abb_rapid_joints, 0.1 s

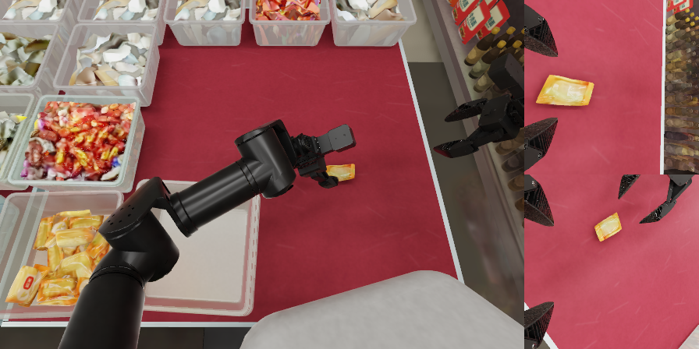R joints -58 -61 48 -83 -19 41 71, 548 -371 217, 25 44 -87, 86 -50 -1, 92. L joints -57 13 -68 -80 22 49 -28, 525 -135 96, 25 -59 -77, -97 -21 -15, 77. Camera 152 62 855, 41 0 -91, 0 -100 0
T_ROB_R: MoveAbsJ [-58.3,-61.2,48.1,-82.6,-18.6,40.6,70.6], vmax, fine, tool0;
T_ROB_R: g_MoveTo 92.4;
T_ROB_L: MoveAbsJ [-56.6,12.7,-68.3,-80.2,21.9,49.2,-28.0], vmax, fine, tool0;
T_ROB_L: g_MoveTo 77.2;

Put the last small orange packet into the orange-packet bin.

T_ROB_L: MoveAbsJ [-56.6,12.5,-68.5,-80.0,21.9,49.1,-28.0], vmax, fine, tool0;
T_ROB_L: g_MoveTo 78.2;
